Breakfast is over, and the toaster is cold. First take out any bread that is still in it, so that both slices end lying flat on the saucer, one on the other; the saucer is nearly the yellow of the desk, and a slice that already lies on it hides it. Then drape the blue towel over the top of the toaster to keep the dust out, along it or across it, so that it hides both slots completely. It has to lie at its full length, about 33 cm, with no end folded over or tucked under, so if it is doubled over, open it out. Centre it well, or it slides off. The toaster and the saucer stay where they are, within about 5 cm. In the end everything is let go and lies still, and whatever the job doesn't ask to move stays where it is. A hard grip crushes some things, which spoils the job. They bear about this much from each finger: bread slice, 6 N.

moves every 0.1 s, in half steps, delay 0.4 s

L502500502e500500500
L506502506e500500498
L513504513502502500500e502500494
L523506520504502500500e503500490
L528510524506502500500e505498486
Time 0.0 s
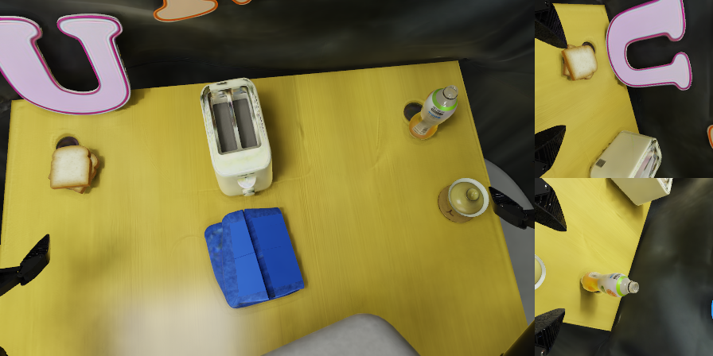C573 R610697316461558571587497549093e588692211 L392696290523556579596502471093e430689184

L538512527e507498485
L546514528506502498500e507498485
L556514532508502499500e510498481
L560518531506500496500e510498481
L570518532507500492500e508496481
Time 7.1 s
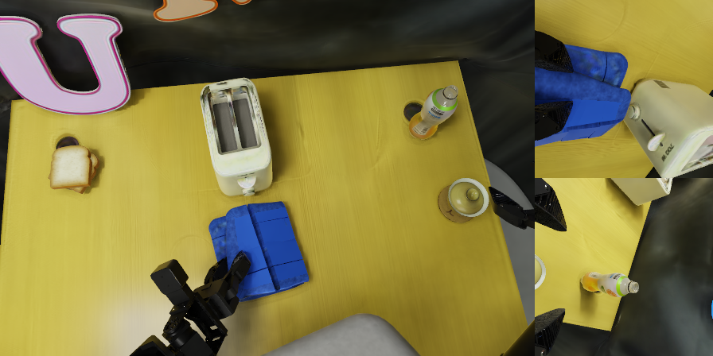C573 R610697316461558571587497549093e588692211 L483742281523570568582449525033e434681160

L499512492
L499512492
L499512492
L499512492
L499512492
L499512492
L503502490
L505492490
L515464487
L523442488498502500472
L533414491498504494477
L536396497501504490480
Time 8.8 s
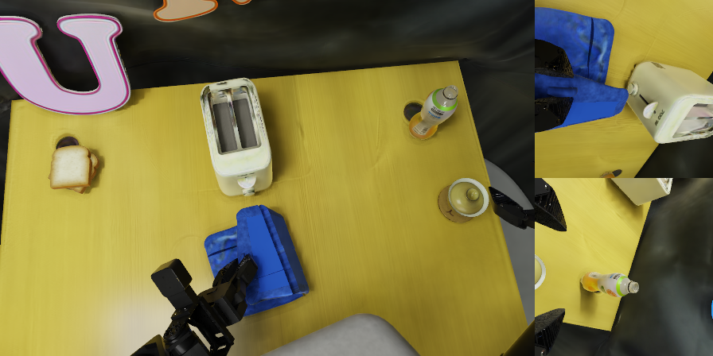C573 R610697316461558571587497549093e588692211 L490723277527571565580446525021e434681161

L527388510504510474490
L519402514504508478490
L517418509503506482490
L511442509503504488490
L508462505503502492490
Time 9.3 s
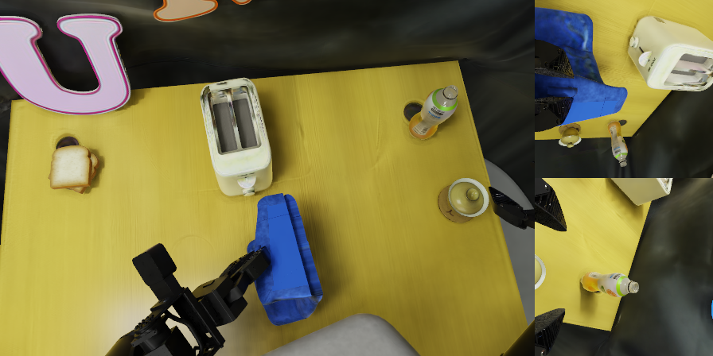C573 R610697316461558571587497549093e588692211 L499695278549562562568429518020e431685170

L502482504
L502492502
L500498502500500500482
L500498500500500500483
L502498500500500500483
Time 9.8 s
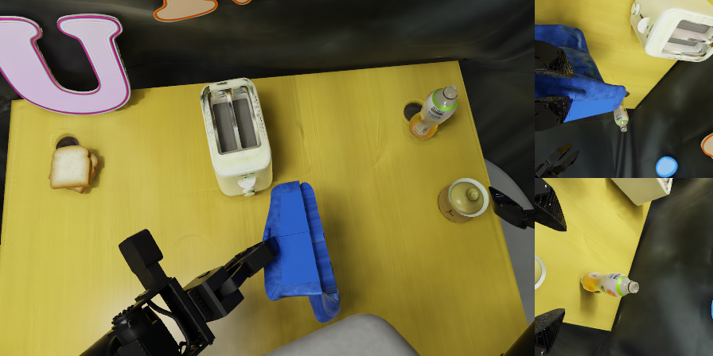C573 R610697316461558571587497549093e588692211 L502680279558555560559421514019e429687179

hold
hold
hold
hold
hold
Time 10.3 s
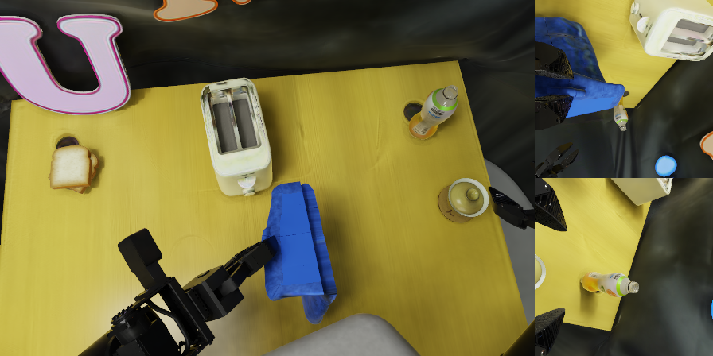C573 R610697316461558571587497549093e588692211 L502680279558555560559421514017e429687180

hold
hold
hold
hold
hold
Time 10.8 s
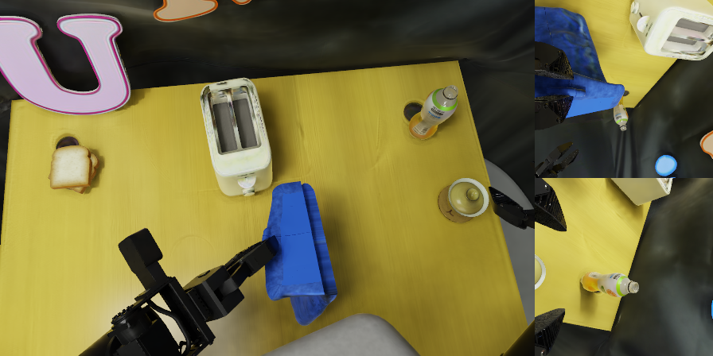C573 R610697316461558571587497549093e588692211 L502679279558555560559421514017e429687180

hold
hold
hold
hold
hold
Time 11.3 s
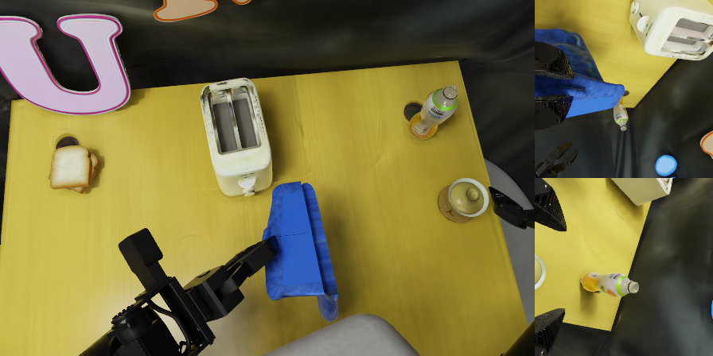C573 R610697316461558571587497549093e588692211 L502679279558555560559421514017e429687180

hold
hold
hold
hold
hold
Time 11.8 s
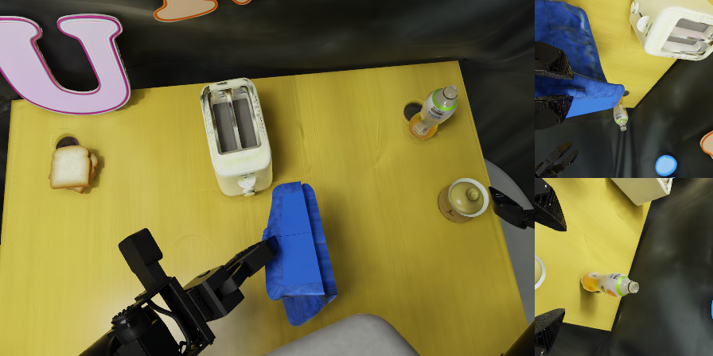C573 R610697316461558571587497549093e588692211 L502679279558555560559421514017e429687180

hold
hold
hold
hold
hold
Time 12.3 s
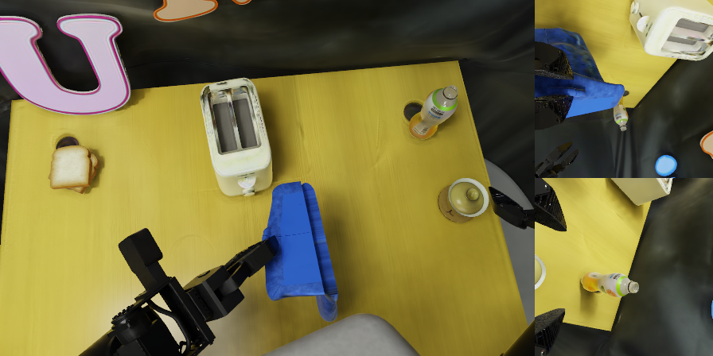C573 R610697316461558571587497549093e588692211 L502679279558555560559421514017e429687180

hold
hold
hold
hold
hold
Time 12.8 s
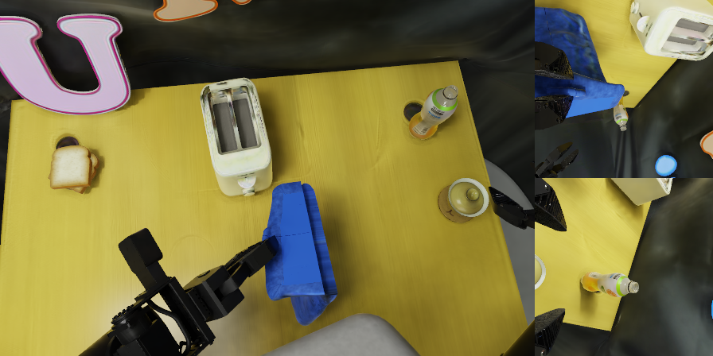C573 R610697316461558571587497549093e588692211 L502679279558555560559421514017e429687180

hold
hold
hold
hold
hold
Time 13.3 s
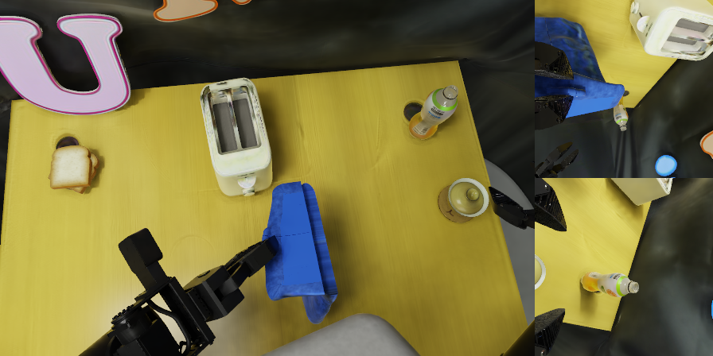C573 R610697316461558571587497549093e588692211 L502679279558555560559421514017e429687180

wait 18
L496504500502500504490
L494506500504500506490
L492514497507500515490
L488520497510498521490
L486522495510498521490
L485522493509498519490
L485524493509498519490
L492514493505500510490
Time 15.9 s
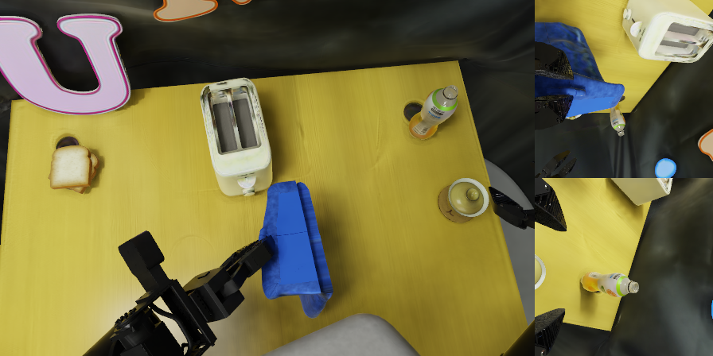C573 R610697316461558571587497549093e588692211 L500681280553557563566425512017e428687179

L491512491502502506490
L482516495501500508490
L474520496501498510490e502492478
L476520494501500510490e504492476
L474520496501498508490
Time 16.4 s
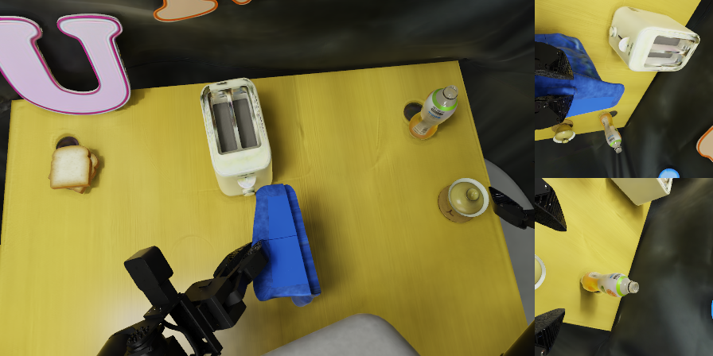C573 R610697316461558571587497549093e588692211 L497686279544559568575435508017e428685174

L482514499502498506490
L480514496
L478516494500500504490
L470520494498500506490
L472520494498500506490
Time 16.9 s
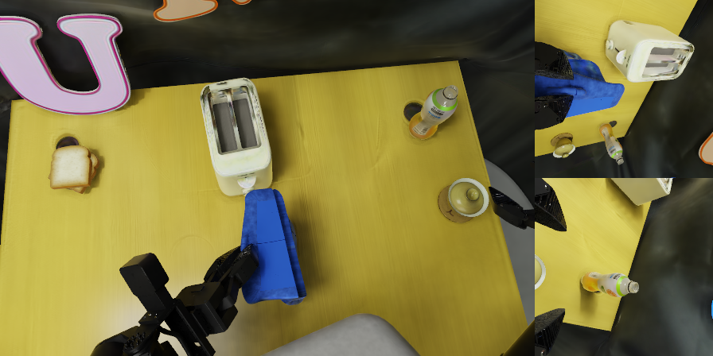C573 R610697316461558571587497549093e588692211 L491690278539561569580441507017e427683169

L472522496500500506490e498488480
L472522496e502488478
L470522496498498504490
L476518496498498506490
L478516496
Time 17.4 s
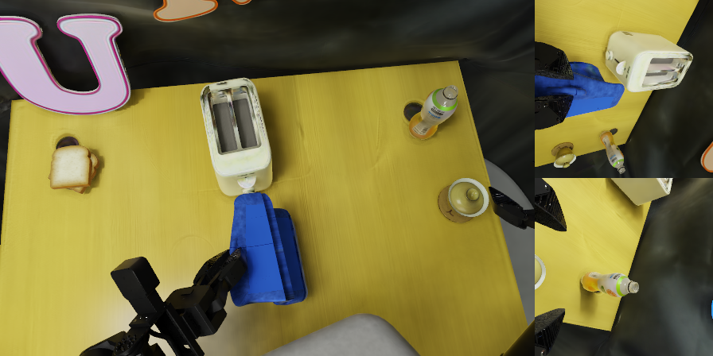C573 R610697316461558571587497549093e588692211 L486694277537562569582443507017e425679165

L476518496
L470524494
L472524494498498504490
L472524494
L472522494
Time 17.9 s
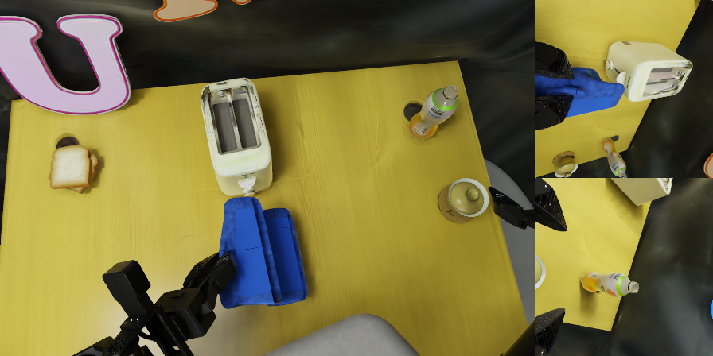C573 R610697316461558571587497549093e588692211 L481697276536563569584445507017e424677161

L470524494498500504490
L474522494
L476520494e507492487
L474522494498498502490
L470524496
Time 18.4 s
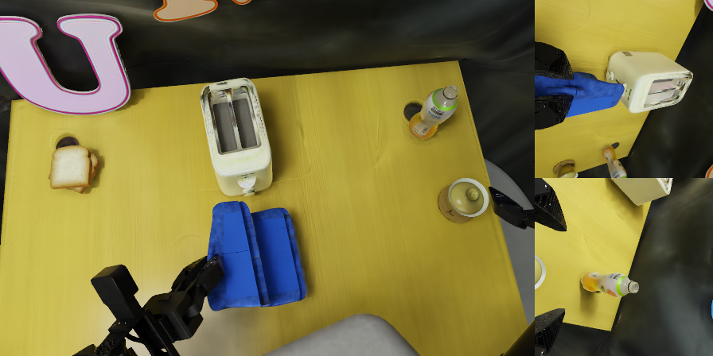C573 R610697316461558571587497549093e588692211 L475702275534564569584447507017e423673156

L472524494
L472524494500498504490
L472522494
L477520492
L476520494
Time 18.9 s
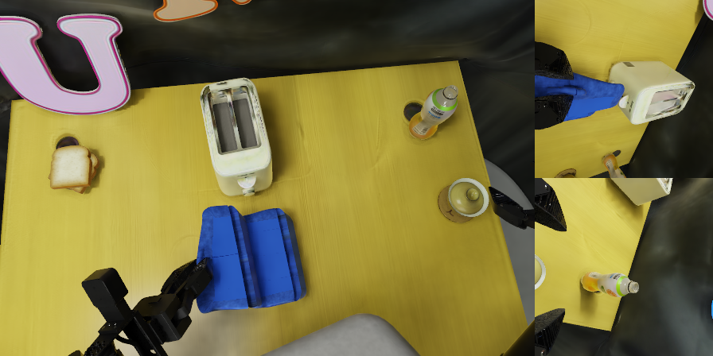C573 R610697316461558571587497549093e588692211 L470707274533564569585448508017e424670153

L478520494
L480518494
L480516494
L482514497
L484514497
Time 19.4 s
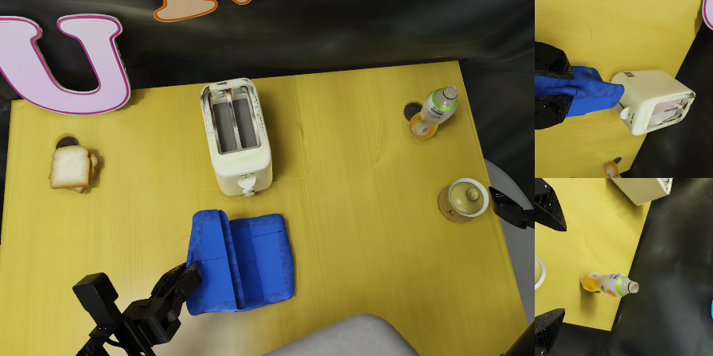C573 R610697316461558571587497549093e588692211 L465711273532565569586449508017e424667150

L486512497498500502490
L486512497e492494499
L488510497
L488510497
L488508497
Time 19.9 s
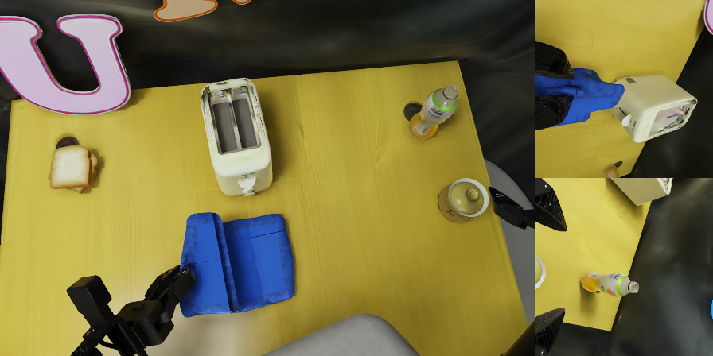C573 R610697316461558571587497549093e588692211 L461714272532565569586449508017e424666148

L488508497
L488508497
L488510497
L488510499
L488510499
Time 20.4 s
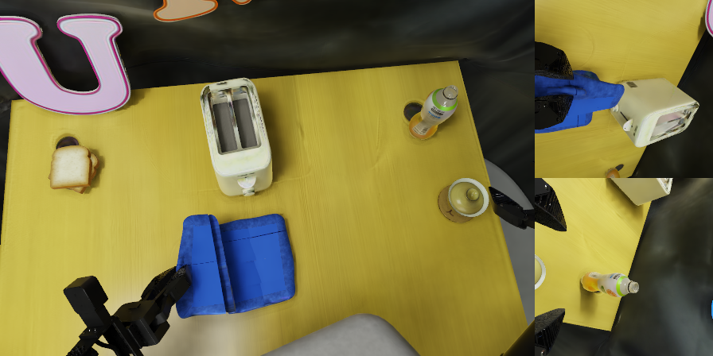C573 R610697316461558571587497549093e588692211 L459716271532565568586450508017e423665148

L488508497
L488508497
L488508497
L492506499
L494504500
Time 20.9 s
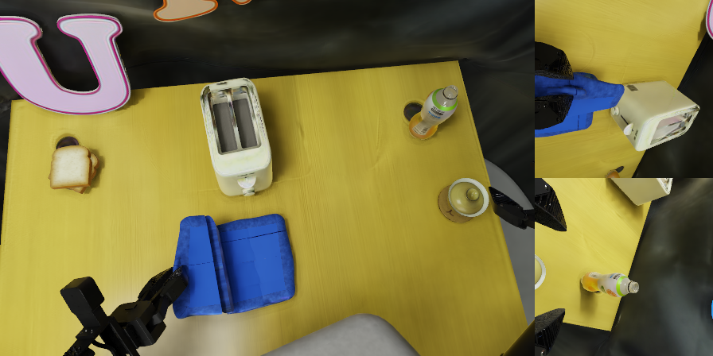C573 R610697316461558571587497549093e588692211 L457717271532565568586450508017e423664148

L496502500
L496502500
L496502500
L496502500
hold
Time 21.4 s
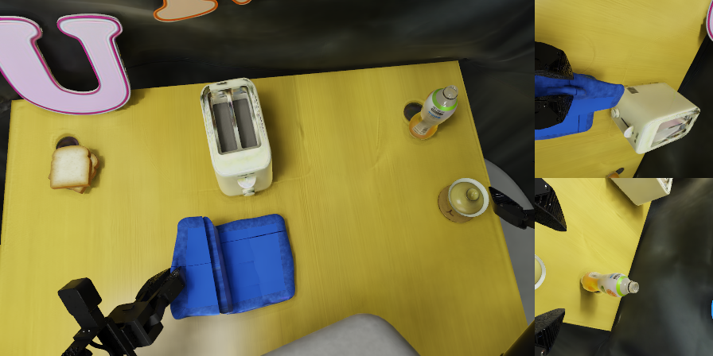C573 R610697316461558571587497549093e588692211 L456718271532566568586450508017e423664147

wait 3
R498500502e500500500
R493500508502500500500e500500498
R485500515504498498500e502500496
R474500522506496498500e504498494
R466500527506494500500e507498492
R457502531508494501500e507498490
R449504534508496501500e507498489
R439506535508494503500e507498487
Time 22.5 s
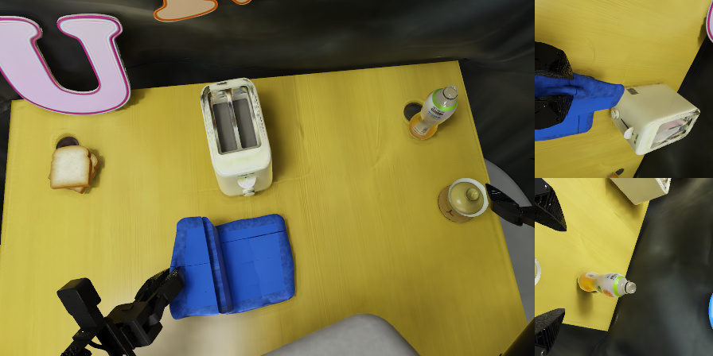C573 R608697318461557573587496550093e588692210 L456719271532566568586450508017e423664147

R427506536510494505500e509496487
R421510532508494507500e507496483
R412514525505494510500e507496483
R406514523505496512500e510496481
R401520514503498514500e510494477
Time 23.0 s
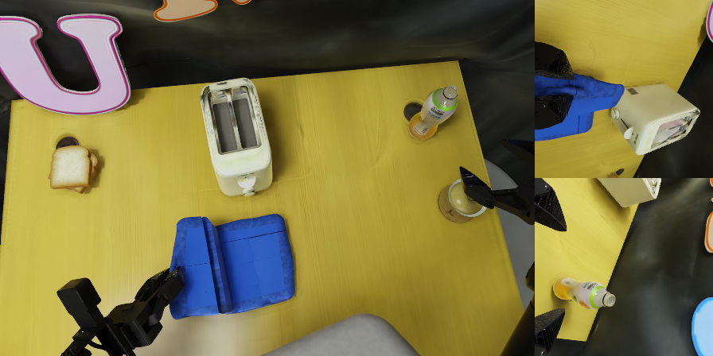C573 R596697328458550576585493552093e589691208 L456719271532566568586450508017e423664147

R397524506501498514500e510494477
R392532498497500516500e508494477
R391536485493500517500e508494479
R392542476488502519500e510492477
R396548466484504519500e510492477
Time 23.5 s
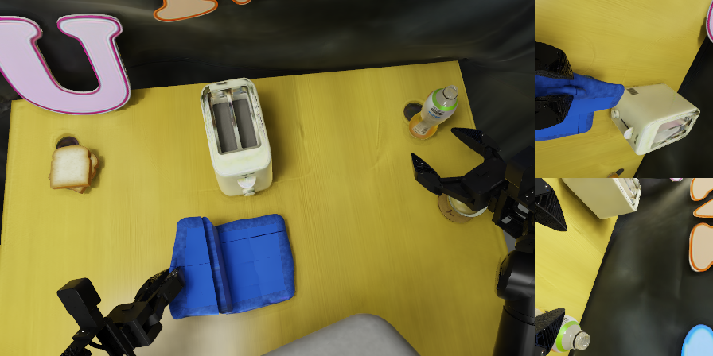C573 R574699334452541578585499553093e591690203 L456719271532566568586450508017e423664147

R397552454481504517500e510492477
R402556442477504516500e508492477
R407560433475504516500e508492477
R414562425473504512500e508490477
R418562417471504510500e508490479
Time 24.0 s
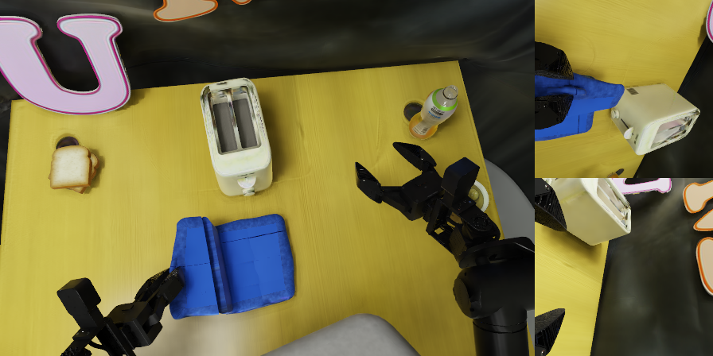C573 R548709330449539577586517548093e593688198 L456719271532566568586450508017e423664147

R425558410469502510500e508490479
R431558404467502507500e508490481
R441554405470502504500e507490483
R447546408472500502500e507492483
R455540410474500502500e505492484
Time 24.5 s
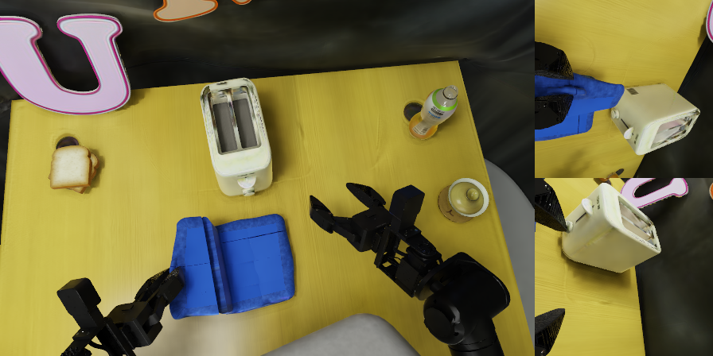C573 R527724313448550569585538537093e595686192 L456719271532566568586450508017e423664147

R462534417476500502500e505492486
R470530425478498500500e505494488
R476522442484498499500e503496492
R483514457488500499500e502496494
R490508471492500499500e502498494
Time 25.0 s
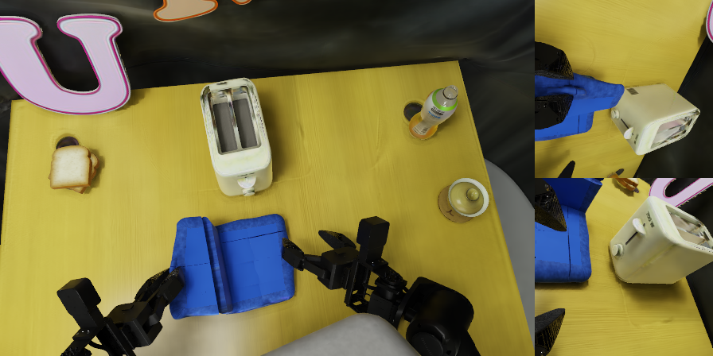C573 R514736291448565555585548524093e597684188 L456719271532566568586450508017e423664147

R497502488e500498498
hold
hold
hold
hold
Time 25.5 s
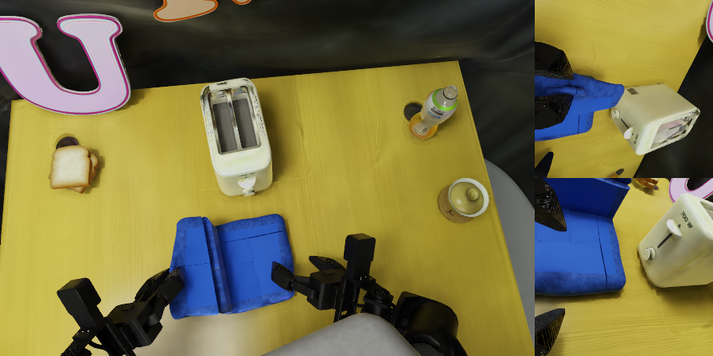C573 R510740280448571548585550518093e598683186 L456719271532566568586450508017e423664147

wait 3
R498504502500500500487
R498508502500500500487
R494516506500500500489
R491520509500500502495
R489524509
R491526509
R489524509
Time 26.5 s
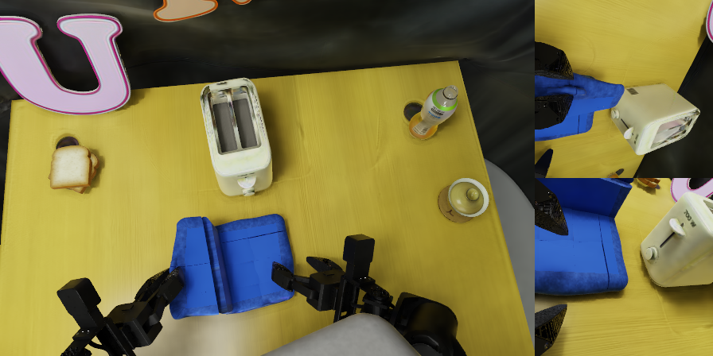C573 R510741279448571547585550518083e597683186 L456719271532566568586450508017e423664147

R489524509
R491522507e503504516
R492520505e505504516
R494518504
R496514504
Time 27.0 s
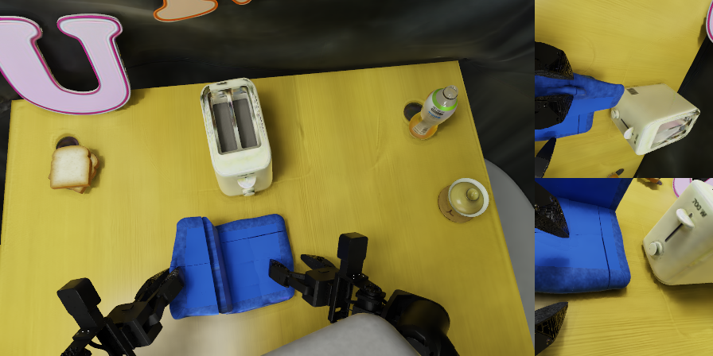C573 R508747281448571547585550518080e596685188 L456719271532566568586450508017e423664147

R498510504
R496506504
R496502504502500500460
R498500504502500500460
R498500502500500500460
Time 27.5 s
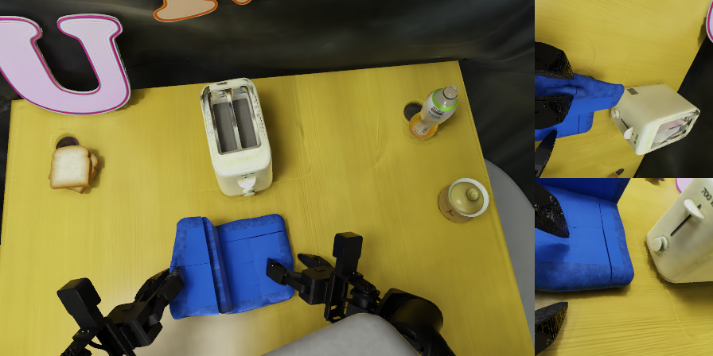C573 R507752282448571547585550518080e596686191 L456719271532566568586450508017e423664147

R498502500500500500460
R500502502500500500460
R500504500500500498466
R502506496500498498469
R502506496498498498470
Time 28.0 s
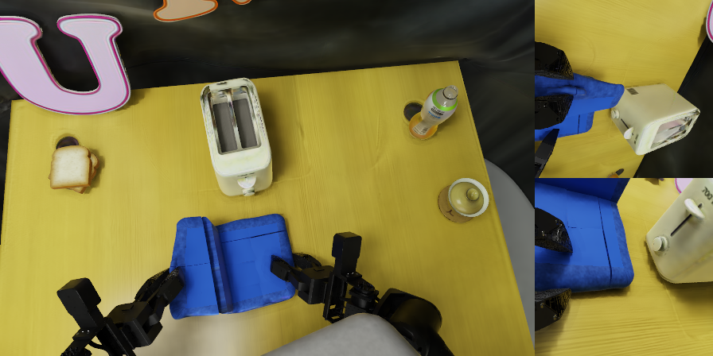C573 R506752283448571547584550518039e595686191 L456719271532566568586450508017e423664147

R502506496498500498470
R502506496
R508490497
R516474499
R526446504500500500472
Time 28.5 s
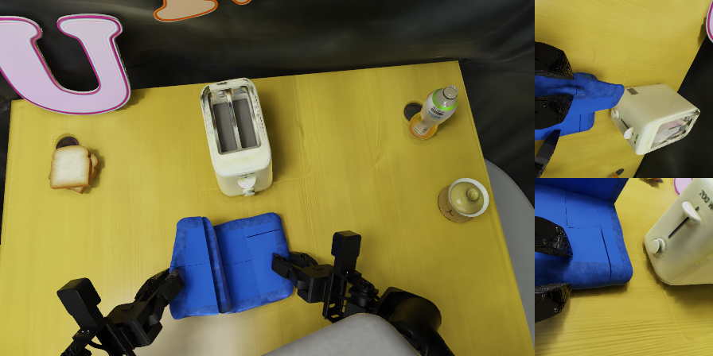C573 R506751283447570547584551519030e596686191 L456719271532566568586450508017e423664147

R532428506500500498478
R529414510502500500478
R529412512502500500478
R525432510
R517446509
